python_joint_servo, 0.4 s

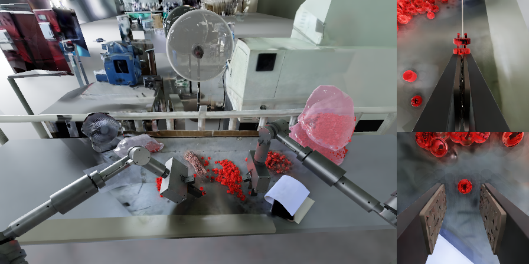R joints 145 -82 -112 -61 45 100 -56, 597 -233 23, -1 -1 -100, 100 1 -1, 29. L joints 48 101 -65 -74 -59 65 47, 548 0 65, 0 -71 -71, -100 0 0, 0. Torso joints 199. Base. Camera 80 3 694, 82 0 -58, 0 -100 0
right.servo_j([2.533, -1.438, -1.954, -1.065, 0.793, 1.737, -0.977])
right.gripper.move(0.029)
left.servo_j([0.839, 1.764, -1.126, -1.288, -1.030, 1.133, 0.812])
left.gripper.move(0.000)
torso.move(0.199)
base.move(0.000, 0.000, 0.000)

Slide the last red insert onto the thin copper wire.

right.servo_j([2.536, -1.446, -1.959, -1.048, 0.789, 1.722, -0.979])
